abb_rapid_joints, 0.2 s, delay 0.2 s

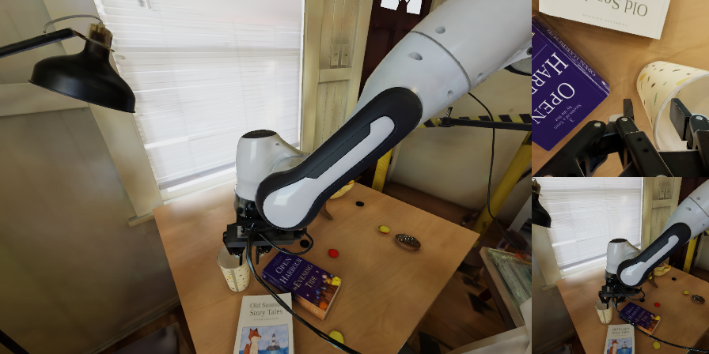R joints 6 38 4 -98 1 144 63, 699 127 85, 12 8 -99, 80 58 15, 40. Camera 469 432 532, 42 -78 -47, -89 -44 -5
MoveAbsJ [5.9,38.3,3.9,-97.6,1.2,143.5,62.9], vmax, fine, tool0;
g_MoveTo 39.8;

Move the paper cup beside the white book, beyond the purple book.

MoveAbsJ [5.9,37.4,3.9,-98.3,1.3,143.2,63.0], vmax, fine, tool0;
g_MoveTo 40.5;
